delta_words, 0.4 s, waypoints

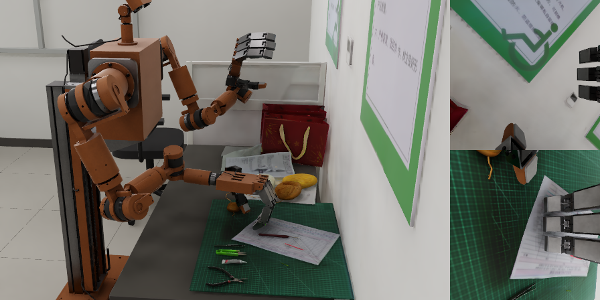R 91 845 1664, -10 99 9, -41 -12 90, 47, tips -134 -51 132, -146 -105 130, -125 -134 128, -101 -159 116. L 168 457 2171, 92 38 -8, 37 -92 -6, 121, tips -131 38 143, -217 178 106, -191 209 105, -162 233 93. Camera 866, 0 34 94, 100 0 0

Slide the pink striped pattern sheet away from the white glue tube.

R left 5 down 1 near 3 ccw 4 tipleft 1 close 1t500500500i500500500m500500501r500500500 L right 1 up 1 away 3 tipaway 0t499499500i501499501m501499501r500500500
